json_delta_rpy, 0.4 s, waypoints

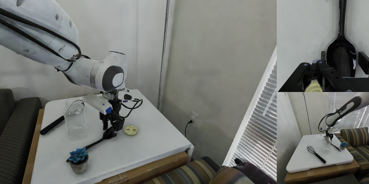R 711 16 27, -16 1 -99, 17 99 -2, 60. Camera 329 -352 486, 77 46 -44, 54 -84 5

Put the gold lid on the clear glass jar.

{"arm": {"position": {"x": 1.5, "y": 6.9, "z": 20.0}, "rotation": {"roll": 0.8, "pitch": -1.1, "yaw": -0.2}, "grip": 0.82}}
